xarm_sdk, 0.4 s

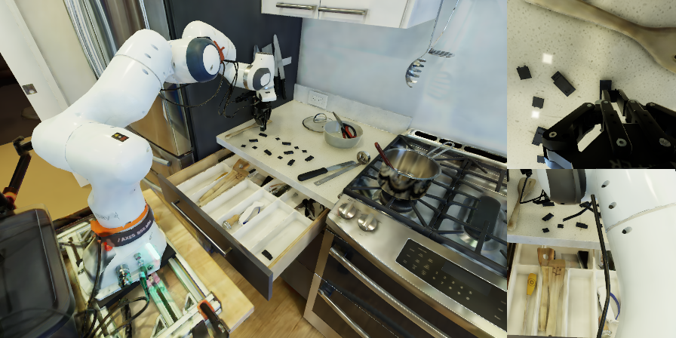R 740 198 40, 0 0 -100, 98 22 0, 17. Camera -77 -525 638, 56 55 -62, 69 -72 -1
arm.set_servo_cartesian([740.3, 197.8, 39.7, -179.9, 0.1, 102.7])
arm.set_gripper_position(164)

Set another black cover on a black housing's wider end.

arm.set_servo_cartesian([733.3, 201.3, 26.5, -179.9, 0.0, 102.6])
arm.set_gripper_position(1)
